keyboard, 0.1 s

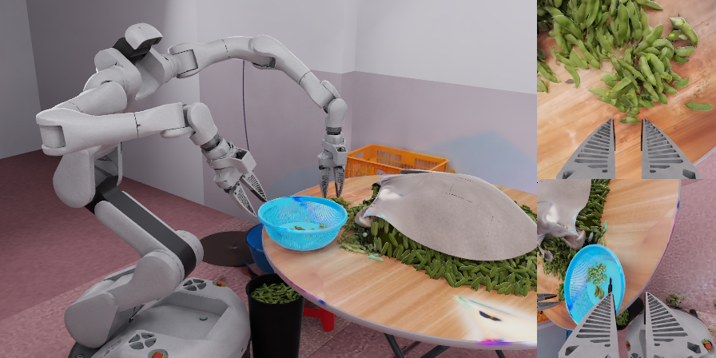R -33 642 1538, 49 84 25, -49 50 -72, 50. L 235 802 2028, 0 100 1, -97 0 -26, 45. Camera 825, 0 34 94, 100 0 0

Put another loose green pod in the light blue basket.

L> f2 z2
